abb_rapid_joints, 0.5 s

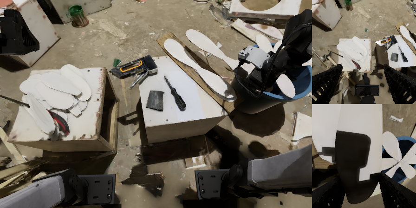R joints -21 97 67 -46 -1 -69, 327 -358 72, 22 -8 -97, 71 -67 21, 63. L joints 13 76 98 -84 7 10, 274 274 307, 47 -1 -88, 1 -100 1, 94. Camera 43 7 545, 39 -3 -92, -4 -100 2
T_ROB_R: MoveAbsJ [-21.3,97.2,67.0,-46.2,-0.7,-69.3], vmax, fine, tool0;
T_ROB_R: g_MoveTo 63.5;
T_ROB_L: MoveAbsJ [12.8,76.4,98.4,-83.9,6.6,9.8], vmax, fine, tool0;
T_ROB_L: g_MoveTo 94.0;

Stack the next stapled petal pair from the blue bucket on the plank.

T_ROB_R: MoveAbsJ [-9.1,91.9,61.6,-45.5,5.0,-50.2], vmax, fine, tool0;
T_ROB_R: g_MoveTo 60.3;
